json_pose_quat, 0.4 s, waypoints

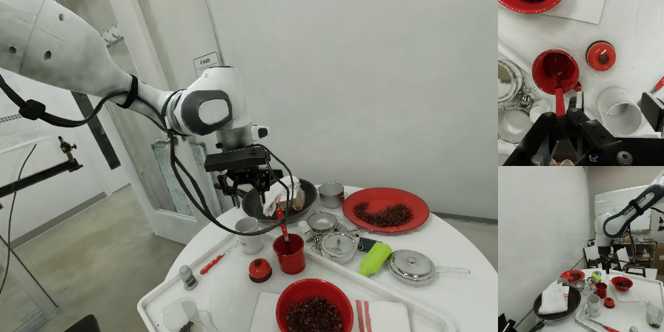R 614 13 241, -6 1 -100, -65 76 5, 58. Camera 297 -453 578, 55 74 -38, 72 -65 -24
{"arm": {"position": [0.614, 0.013, 0.241], "rotation": [0.025, 0.345, -0.938, -0.017], "gripper": 0.058}}

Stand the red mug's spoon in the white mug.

{"arm": {"position": [0.670, 0.006, 0.205], "rotation": [0.013, 0.401, -0.916, -0.006]}}
